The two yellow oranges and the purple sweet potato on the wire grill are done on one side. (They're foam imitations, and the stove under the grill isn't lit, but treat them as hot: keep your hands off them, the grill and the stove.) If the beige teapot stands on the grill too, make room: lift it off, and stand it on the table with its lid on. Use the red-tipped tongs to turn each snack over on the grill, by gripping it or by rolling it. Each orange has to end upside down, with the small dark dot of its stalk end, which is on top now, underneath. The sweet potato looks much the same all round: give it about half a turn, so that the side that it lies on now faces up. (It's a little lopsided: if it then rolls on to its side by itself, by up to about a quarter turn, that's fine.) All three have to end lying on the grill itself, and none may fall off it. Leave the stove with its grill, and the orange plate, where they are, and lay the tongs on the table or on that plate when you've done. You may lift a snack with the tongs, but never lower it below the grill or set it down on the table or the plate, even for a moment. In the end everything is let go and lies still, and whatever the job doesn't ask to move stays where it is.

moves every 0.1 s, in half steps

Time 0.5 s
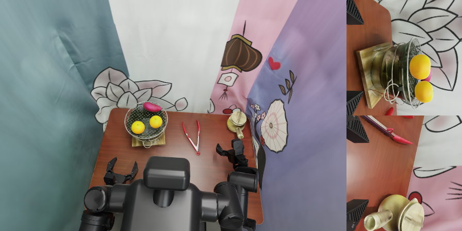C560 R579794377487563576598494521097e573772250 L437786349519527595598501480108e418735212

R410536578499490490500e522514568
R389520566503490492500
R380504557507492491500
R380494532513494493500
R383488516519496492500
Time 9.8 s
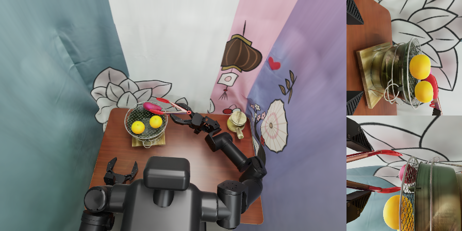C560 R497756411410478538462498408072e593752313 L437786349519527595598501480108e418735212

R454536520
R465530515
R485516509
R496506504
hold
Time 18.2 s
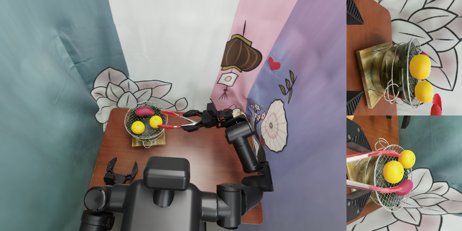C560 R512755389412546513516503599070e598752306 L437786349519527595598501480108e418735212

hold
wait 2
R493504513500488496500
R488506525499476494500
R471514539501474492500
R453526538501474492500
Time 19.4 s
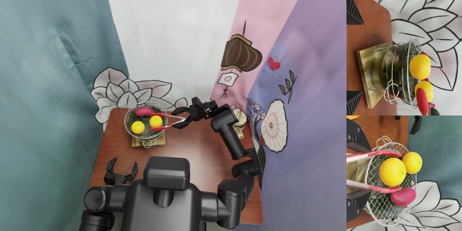C560 R497765395414551494495502600070e588750320 L437786349519527595598501480108e418735212

R492508499
hold
hold
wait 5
R500500500500500500481
R500500500500500500481
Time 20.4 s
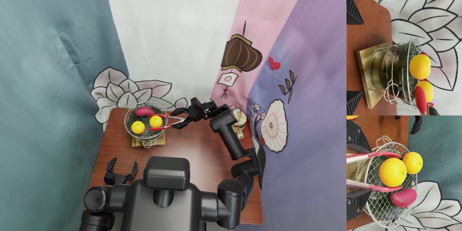C560 R497765395414551494495502600064e587750320 L437786349519527595598501480108e418735212

R500500500500500500484
R500500500500500500492
R500500500500500500493
R500500500500500500493
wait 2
R500480498508502495490
R502460498513502493490
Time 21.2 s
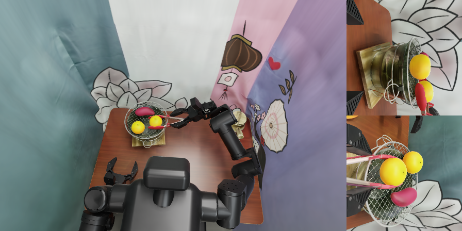C560 R497764395415553496496500600059e588750320 L437786349519527595598501480108e418735212

R502446496529504487490
R502446496541508484490
R499448488553506481490
R499456486560504479490
R496466482562502477490
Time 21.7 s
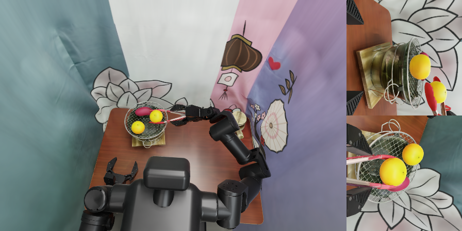C560 R497751395425561527499458591059e596747316 L437786349519527595598501480108e418735212

R494472480562500475490
R494480480564498474490
R494482480564496472490
R494492480560494471490
R490494483560492473490e526490472
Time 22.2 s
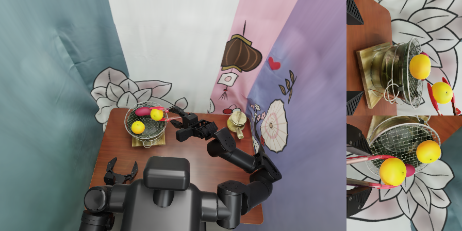C560 R497744394439551561483417553059e605742309 L437786349519527595598501480108e418735212

R493496485562492471490e524494472
R492504483560492471490
R492508483558490469490
R493512485555490467490
R493516487557492467490
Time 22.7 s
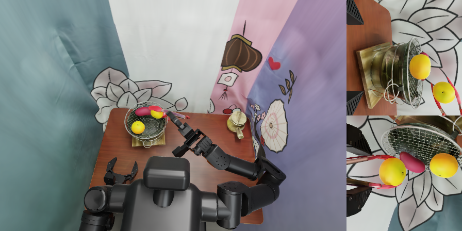C560 R495742391445526579456410499059e609741303 L437786349519527595598501480108e418735212

R495520490557492467490
R497528488553492465490
R499528492555492465490
R497532492555492465490
R499538494555494465490
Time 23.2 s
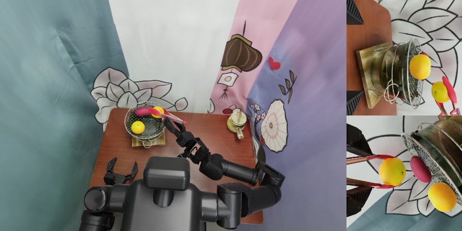C560 R494745389443498582434441453059e610742299 L437786349519527595598501480108e418735212

R499540494553494467490
R500544496552496469490
R500546498546498472490e483534485
R500546496542498476490e479536486
R504544500535498483490
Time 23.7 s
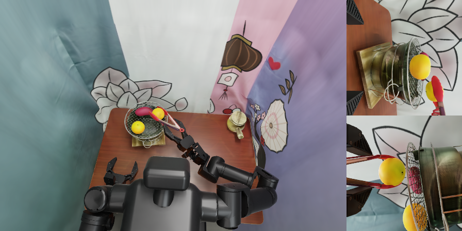C560 R493753388437479575427482434059e607748297 L437786349519527595598501480108e418735212

R504546502527500488490
R502542500517500492490
R500540498512500495490
R500522498
R500510498
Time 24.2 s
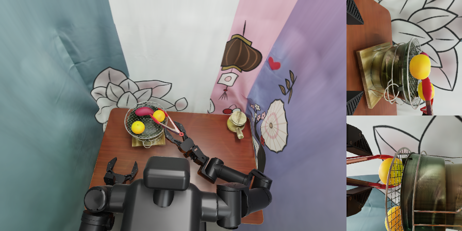C560 R494762388435473571427499432059e602754297 L437786349519527595598501480108e418735212

hold
hold
R500500498498500502514
R500500498498500502510
R500500500500500500507
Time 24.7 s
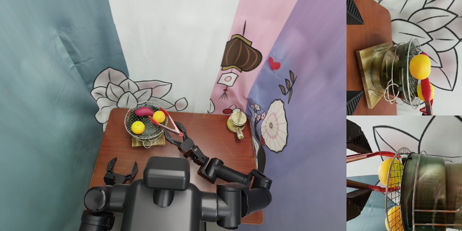C560 R494762388435473571427498432069e602754297 L437786349519527595598501480108e418735212

hold
hold
hold
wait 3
R506482495
R509464489
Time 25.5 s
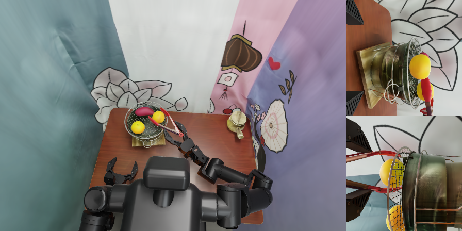C560 R494762388435473571427498432070e603753296 L437786349519527595598501480108e418735212

R515438485
R519424482
R504422457505492506500
R487430437507486507500
R460470427504484504500
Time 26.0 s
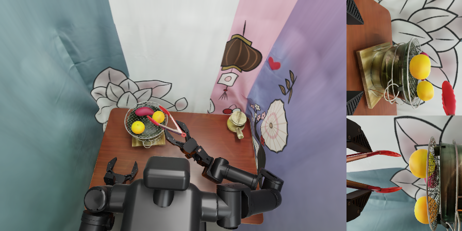C560 R494744378432469566431498428070e610745294 L437786349519527595598501480108e418735212

R443504425502484502500
R440526435496486498500
R445526447494488497500
R454520460494492495500e489518491
R461518467494496495500e489516491
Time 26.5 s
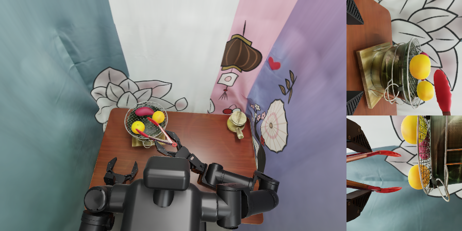C560 R481749364425473560438498421070e608749293 L437786349519527595598501480108e418735212

R478508482
R493500493
hold
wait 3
R481520516498498496500
R464538529495496494500
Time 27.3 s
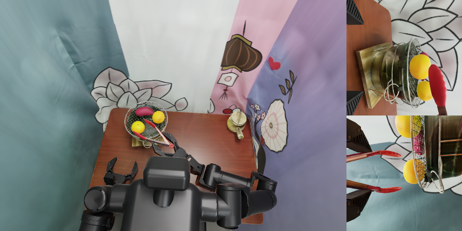C560 R477752364423476559439497421070e605751293 L437786349519527595598501480108e418735212

R453542540
R451542540
R459538534
R468528527
R483512516
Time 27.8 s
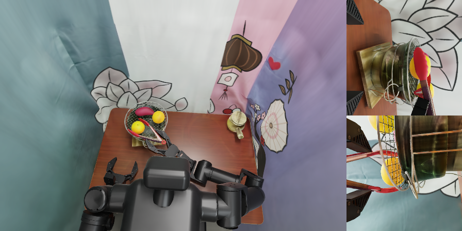C560 R468761372423477559440497420070e595759299 L437786349519527595598501480108e418735212

R493502507
hold
hold
hold
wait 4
R500500500500500500481
